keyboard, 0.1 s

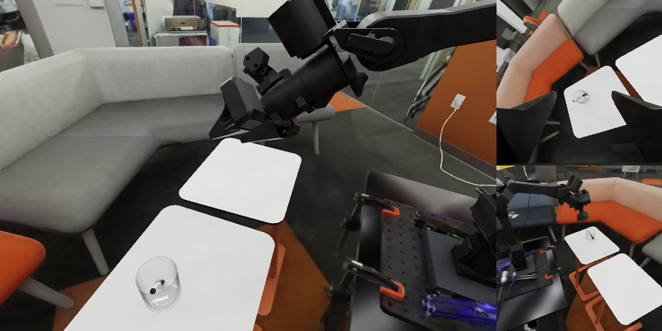R -15 210 359, -74 66 11, 53 48 70, 86. Camera 574, 3 60 80, 100 -6 0

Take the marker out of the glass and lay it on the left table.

> a17 f19 s11 k5 e2
